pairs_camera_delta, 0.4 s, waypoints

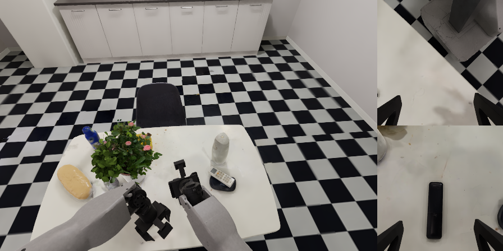R -28 247 818, -21 9 97, 94 -27 22, 78. L -108 392 706, 33 80 50, -64 58 -50, 78. Base. Camera 940, 0 -66 -75

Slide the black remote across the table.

R: position x=+1 y=+54 z=+60 rotation rx=-0.2 ry=+0.1 rz=-0.1 grip=-1 | L: position x=+0 y=+53 z=+60 rotation rx=+0.0 ry=-0.2 rz=+0.1 | base forward=+0 left=+0 turn_left=+0.0
